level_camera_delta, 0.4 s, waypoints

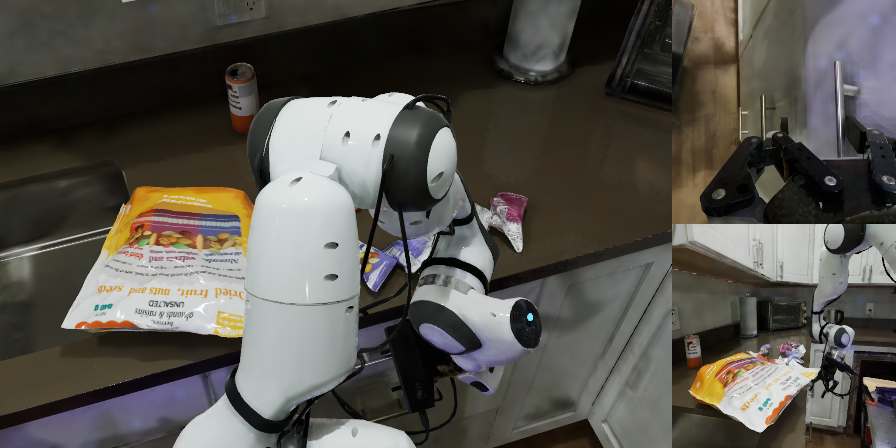R 94 1180 672, -48 84 27, -27 -43 86, 60. Camera 1047, 0 76 65, 100 0 0

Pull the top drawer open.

R502498498500500500500
